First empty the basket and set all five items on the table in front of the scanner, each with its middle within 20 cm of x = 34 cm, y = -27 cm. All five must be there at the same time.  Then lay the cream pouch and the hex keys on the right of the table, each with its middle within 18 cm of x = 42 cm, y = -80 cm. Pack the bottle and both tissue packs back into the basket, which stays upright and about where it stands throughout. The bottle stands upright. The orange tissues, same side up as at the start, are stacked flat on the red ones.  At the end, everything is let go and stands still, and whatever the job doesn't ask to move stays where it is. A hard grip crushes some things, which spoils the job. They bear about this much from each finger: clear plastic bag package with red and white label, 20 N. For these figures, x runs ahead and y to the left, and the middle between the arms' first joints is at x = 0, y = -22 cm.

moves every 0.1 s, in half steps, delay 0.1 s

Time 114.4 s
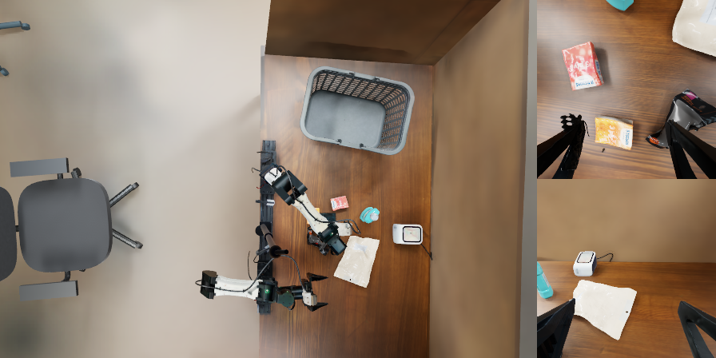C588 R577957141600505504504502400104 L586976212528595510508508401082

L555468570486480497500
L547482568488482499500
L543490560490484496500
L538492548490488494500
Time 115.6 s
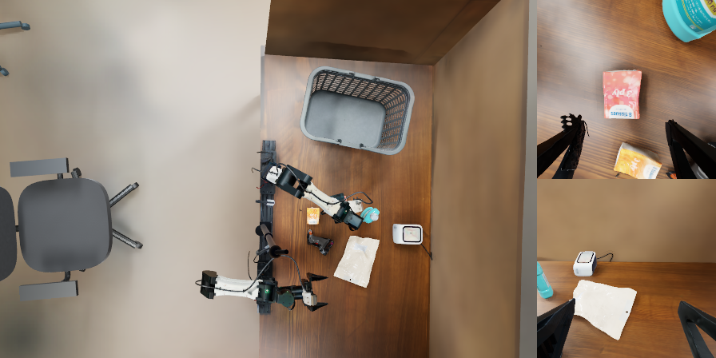C588 R577957141600505504504502400104 L595983229522597509525503403082

L516502509498498494500
L516494509498498494500
L516488509498498494500
L516484509498498492500
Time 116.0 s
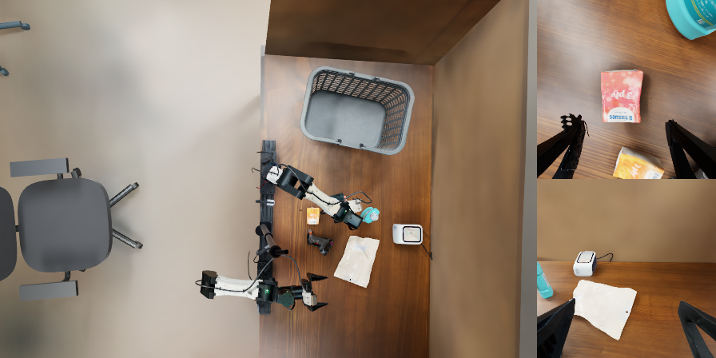C588 R577957141600505504504502400104 L595986229521597508525503403082

L516484509498498492500
L516484509498498494500
L514482507500500494500
L512482501500500494500
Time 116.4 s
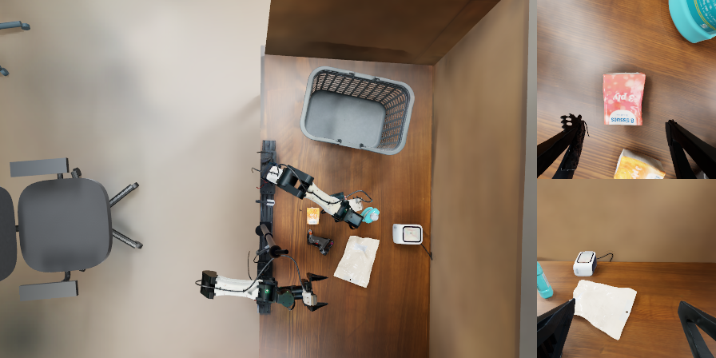C588 R577957141600505504504502400104 L596986230522597509526503403082

L510484500498500494500
L510484500498500494500
L508484500498500494500
L508484498
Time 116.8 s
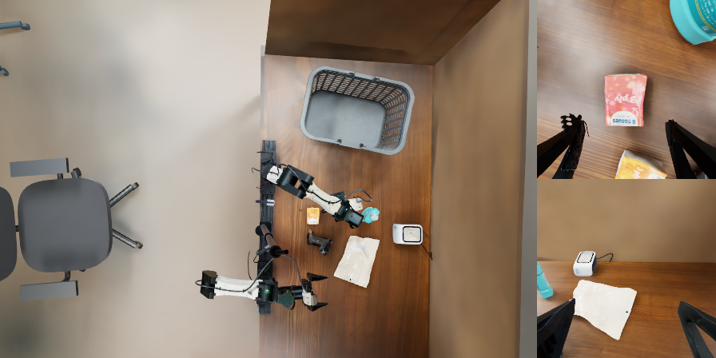C588 R577957141600505504504502400104 L596986230522597508525503403082

L508488498
L506492498
L506494498
L506496498
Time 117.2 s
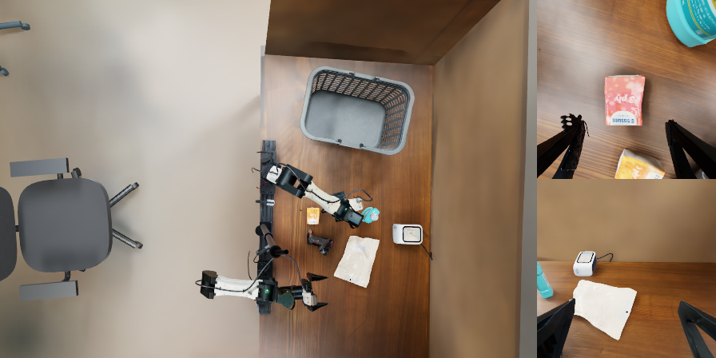C588 R577957141600505504504502400104 L597985230523597508525501403082

L504496498
L504496500
hold
hold
hold
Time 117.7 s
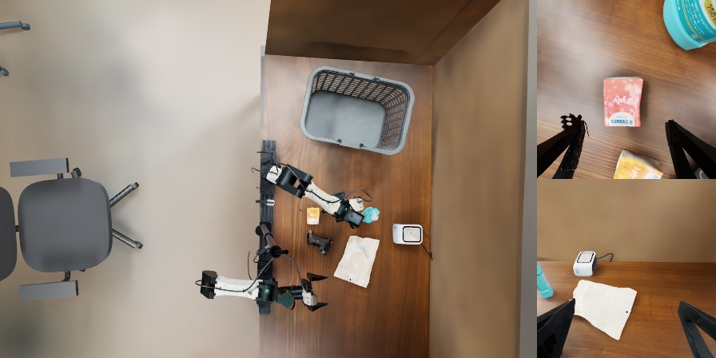C588 R577957141600505504504502400104 L597984230524597507525501403082

hold
R503506514503500516500
R503510526506498534500
R504506534506502544500
R505494530506506542500
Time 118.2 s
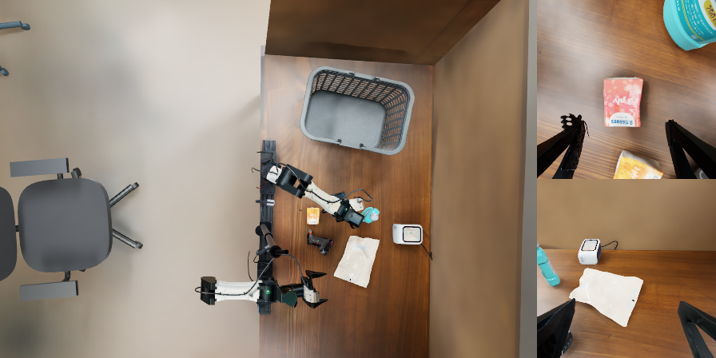C588 R577961146597524510509505400104 L597984230524597508525501403082

R505494528506512540461
R505498526506516542461
R505496532506518542482
R508494536506518540500
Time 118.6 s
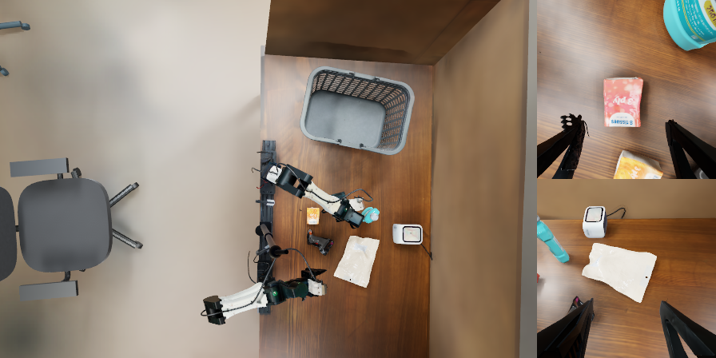C588 R577963153587548511508507401066 L598984230524597508525501403082

R508496542506520538500
R506498548506522538500
R504500554506522540500
R505498558506524538500
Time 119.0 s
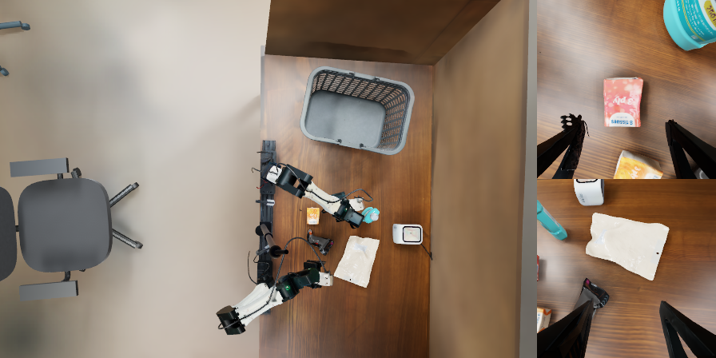C588 R576966163567574505501507400066 L598984230524597508525501403082

R505500566506524536500
R501506572504524538500
R501510576504524536500
R498518578504524536500
